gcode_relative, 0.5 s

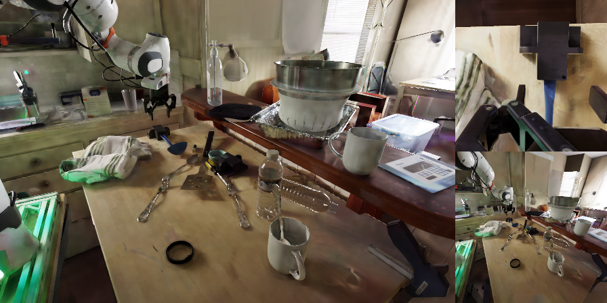R 480 467 116, -3 26 -97, 99 12 0, 67. Camera 303 -600 474, 39 80 -45, 90 -43 1

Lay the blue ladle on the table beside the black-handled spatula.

G91 G1 X0.6 Y0.1 Z-0.3 A0.0 B0.0 C0.0 S67.8
